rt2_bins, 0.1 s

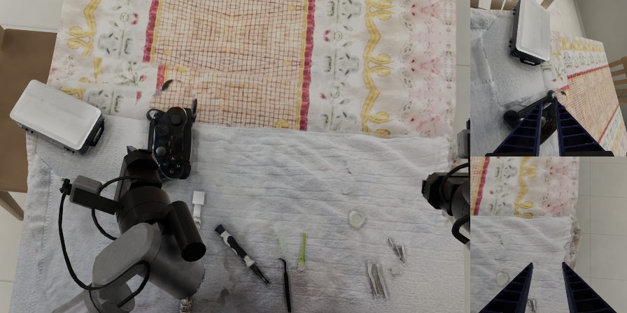R 432 -345 141, 54 6 -84, 9 -100 -1, 43. L 422 212 130, 70 42 -58, 70 -23 68, 20. Camera 147 -8 1104, 29 3 -96, 10 -100 0

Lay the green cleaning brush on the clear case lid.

0 128 128 128 128 128 128 145 126 124 128 130 130 122 206
